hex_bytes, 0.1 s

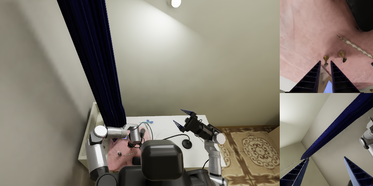R 238 747 490, -83 -38 40, -55 60 -58, 84. L -64 1158 470, -5 99 9, -69 3 -72, 25. Camera 1184, -1 73 68, 100 1 0

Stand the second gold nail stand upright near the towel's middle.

8008008008008008002DE7FE7FF7D8800800800BF3
